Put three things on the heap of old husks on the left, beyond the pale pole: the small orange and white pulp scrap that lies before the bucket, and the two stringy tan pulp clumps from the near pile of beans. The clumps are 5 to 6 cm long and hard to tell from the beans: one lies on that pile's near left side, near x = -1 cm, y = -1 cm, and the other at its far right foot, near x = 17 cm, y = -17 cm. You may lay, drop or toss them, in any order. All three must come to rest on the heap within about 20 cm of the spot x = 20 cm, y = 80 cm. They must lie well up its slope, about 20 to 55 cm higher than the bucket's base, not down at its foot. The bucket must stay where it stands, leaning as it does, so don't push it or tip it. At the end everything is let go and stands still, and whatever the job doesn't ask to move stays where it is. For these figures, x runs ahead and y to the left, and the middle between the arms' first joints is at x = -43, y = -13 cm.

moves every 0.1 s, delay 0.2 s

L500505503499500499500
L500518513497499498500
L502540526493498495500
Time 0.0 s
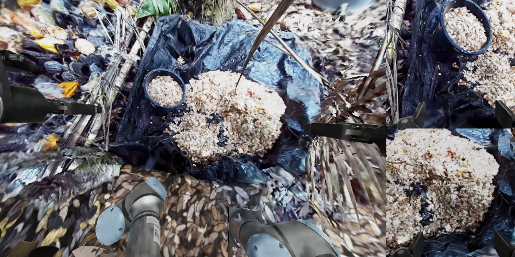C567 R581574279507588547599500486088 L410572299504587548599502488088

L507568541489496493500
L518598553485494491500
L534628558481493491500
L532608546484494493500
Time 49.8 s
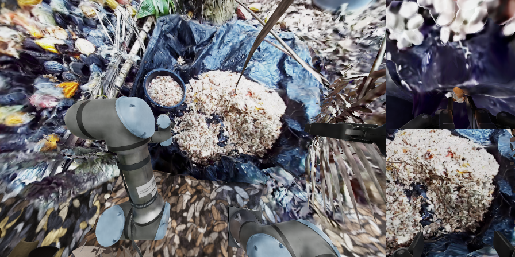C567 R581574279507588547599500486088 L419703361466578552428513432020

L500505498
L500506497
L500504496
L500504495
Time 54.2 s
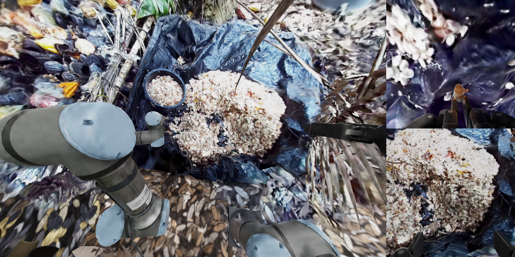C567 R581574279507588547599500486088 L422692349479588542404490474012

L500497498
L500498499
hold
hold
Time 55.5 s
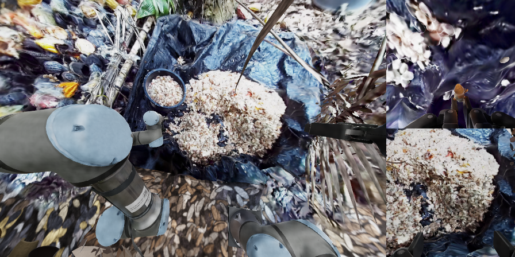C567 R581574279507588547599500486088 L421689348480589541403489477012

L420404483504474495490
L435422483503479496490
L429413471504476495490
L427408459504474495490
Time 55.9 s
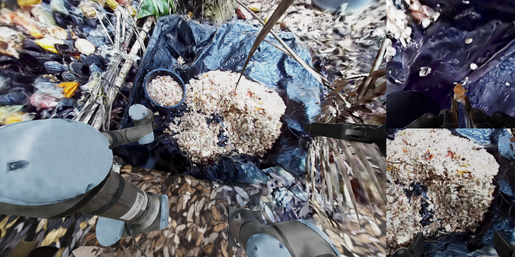C567 R581574279507588547599500486088 L407672347476589540408492462012

L442426464503479496490
L440419451504475495490
L442417440504474495490
L444414429505471495490
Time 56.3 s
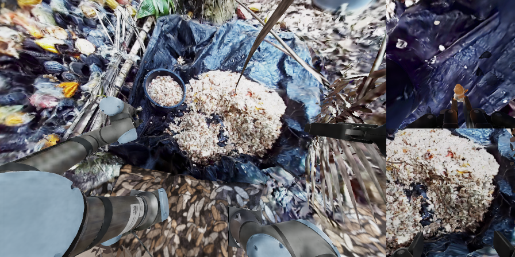C567 R581574279507588547599500486088 L390652339472588538417497444012

L449416422505471495490
L459426423505473495490
L470440431504477496490
L481457446503483497490
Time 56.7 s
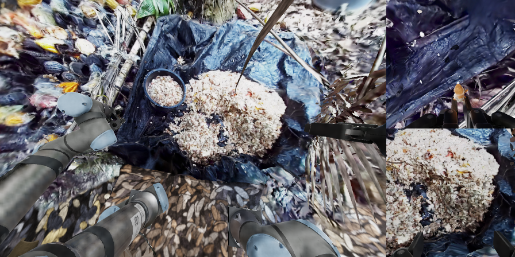C567 R581574279507588547599500486088 L377631324467588534432503427012

L489473464502489498490
L494485479501493499490
L497493489501497500490
L499498495
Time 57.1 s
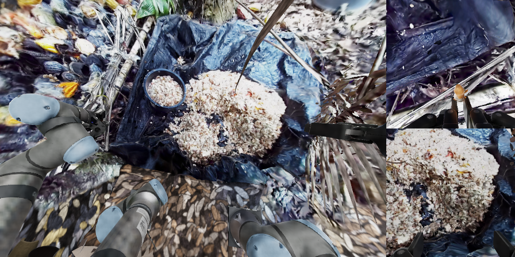C567 R581574279507588547599500486088 L371619310464588532444507417012

L500500497
hold
hold
hold
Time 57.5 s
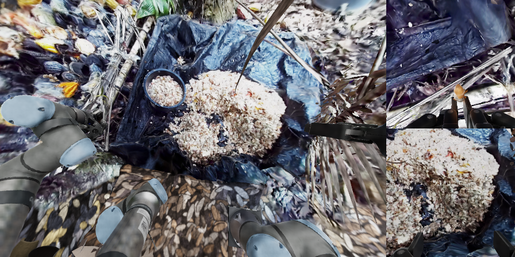C567 R581574279507588547599500486088 L370618308464588531446508416012

L497498503
L490492511
L479483523499501500490
L465472538499503500490
L450463553499504501490
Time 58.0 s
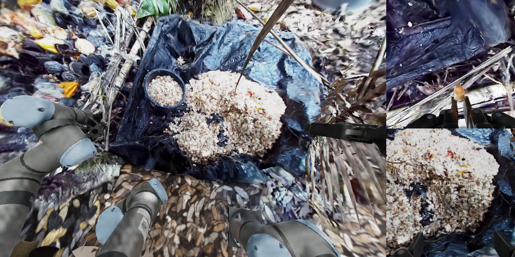C567 R581574279507588547599500486088 L370618309463588532446508416012

L435456566499505501490
L420452577499506502490
L407452585499507502490
L425464567500505502490
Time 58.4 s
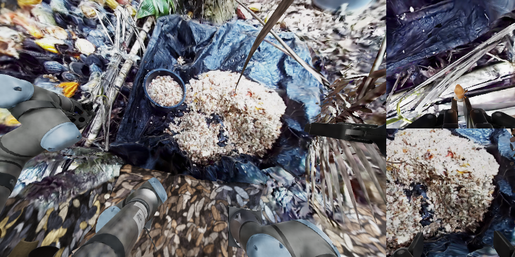C567 R581574279507588547599500486088 L359609320464587532444507418012

L418467570500506502490
L410471572500506502490
L398473578499507503490
L417481562499505502490
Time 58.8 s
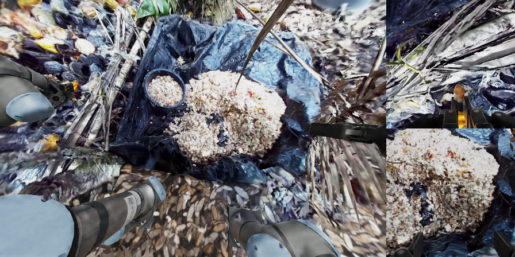C567 R581574279507588547599500486088 L339599337464587534439505421012

L412485562499506503490
L409491559499506503490
L404495560499506503490
L402500557499506503490
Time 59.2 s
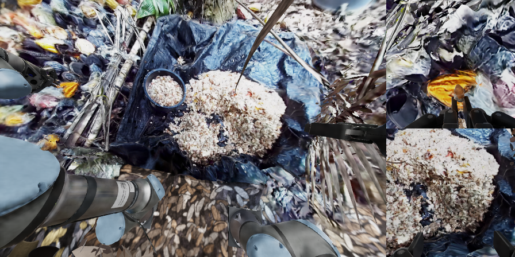C567 R581574279507588547599500486088 L317593354463586535435504424012

L407505551500506503490
L418508542500505502490
L432510533500504502490
L450509523500503501490
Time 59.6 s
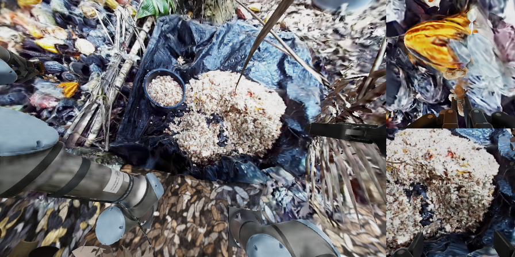C567 R581574279507588547599500486088 L294592367463585536432501427012

L468507515
L482505509
L491504505
L496503503
